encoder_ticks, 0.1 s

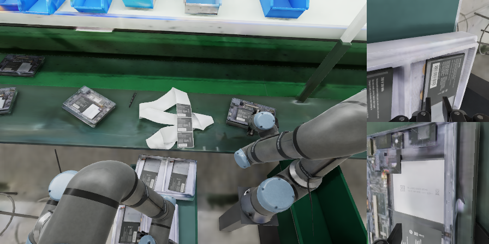R joints -60 -95 -156 4 68 131, 428 -409 28, 51 -15 -85, -82 23 -53, 87. L joints -189 -124 -127 -61 100 -285, -128 144 -121, 28 63 -72, -13 77 62, 18. Camera -193 -28 975, 54 0 -84, 4 -100 3
1369,966,279,2096,2817,3541,87,-108,633,601,1354,3188,-1196,18

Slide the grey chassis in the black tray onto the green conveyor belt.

1297,842,357,2224,2809,3449,88,-43,798,503,1383,3156,-1117,41
